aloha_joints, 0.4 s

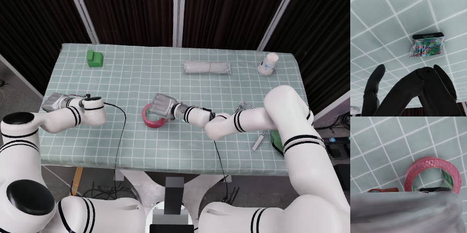R joints 74 -104 8 -68 -60 27 -48, 411 58 53, 1 0 -100, 34 94 0, 38, tips -16 94 122, -26 127 146, -26 81 88, -40 81 72, -64 78 78. L joints -45 -101 -39 -60 -15 83 54, 414 455 49, 39 -19 -90, 43 90 0, 77, tips 32 81 131, 47 147 140, 40 80 82, 53 81 64, 67 81 50. Camera 5 5 865, 44 1 -90, 5 -100 2
[-0.793, -1.755, -0.679, -1.051, -0.258, 1.448, 0.937, 0.76, 0.032, 0.081, 0.131, 0.047, 0.147, 0.140, 0.040, 0.080, 0.082, 0.053, 0.081, 0.064, 0.067, 0.081, 0.050, 1.300, -1.810, 0.137, -1.192, -1.044, 0.464, -0.833, 0.36, -0.016, 0.094, 0.122, -0.026, 0.127, 0.146, -0.026, 0.081, 0.088, -0.040, 0.081, 0.072, -0.064, 0.078, 0.078]

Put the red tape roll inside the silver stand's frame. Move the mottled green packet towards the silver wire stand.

[-0.774, -1.761, -0.667, -1.008, -0.244, 1.398, 0.935, 0.75, 0.032, 0.081, 0.131, 0.047, 0.147, 0.140, 0.040, 0.080, 0.082, 0.053, 0.081, 0.064, 0.067, 0.081, 0.050, 1.292, -1.832, 0.142, -1.145, -1.113, 0.439, -0.777, 0.43, -0.016, 0.095, 0.121, -0.026, 0.126, 0.146, -0.026, 0.081, 0.088, -0.040, 0.081, 0.072, -0.064, 0.078, 0.078]
